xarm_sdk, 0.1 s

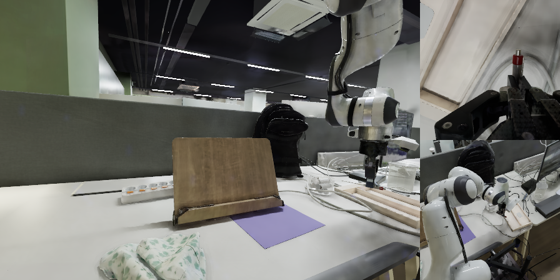R 380 -493 109, -1 -9 -100, -34 94 -8, 8. Camera 51 311 305, 92 -39 -10, -38 -92 5
arm.set_servo_cartesian([380.4, -492.8, 109.2, -175.5, -2.3, -160.5])
arm.set_gripper_position(79)

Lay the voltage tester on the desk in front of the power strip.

arm.set_servo_cartesian([374.6, -435.5, 126.2, -174.8, -2.9, -161.6])
arm.set_gripper_position(0)
